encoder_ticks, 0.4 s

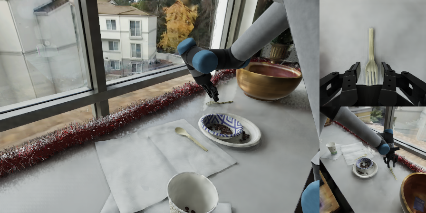R joints -210 -53 95 -133 -125 89, 555 -332 43, -28 -50 -82, -87 49 0, 39. Camera 175 415 393, 62 -63 -46, -70 -71 3
-344,1448,3134,533,625,3063,39

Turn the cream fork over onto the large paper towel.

-344,1463,3147,501,625,3055,30
